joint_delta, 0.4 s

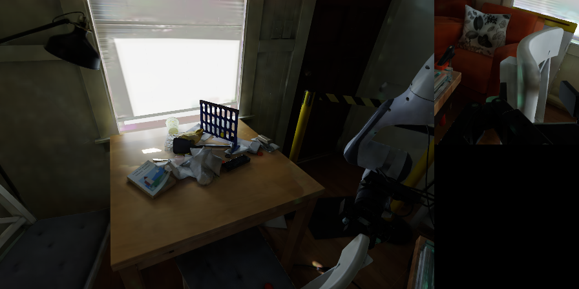R joints -12 24 -26 -147 51 84 -10, 260 35 142, -7 99 -14, 97 10 21, 63. Camera 297 581 662, 59 -62 -52, -72 -69 2

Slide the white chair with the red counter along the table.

R513491510473520533489495
